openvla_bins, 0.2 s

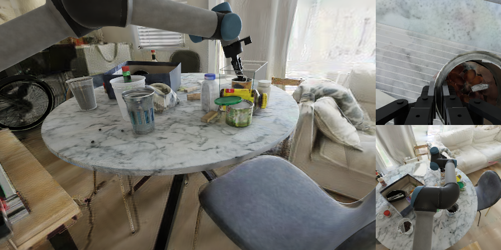R 238 -206 816, 38 86 34, -28 45 -85, 5. Camera 273, -5 -89 -46

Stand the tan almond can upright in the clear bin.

128 128 128 128 128 128 0
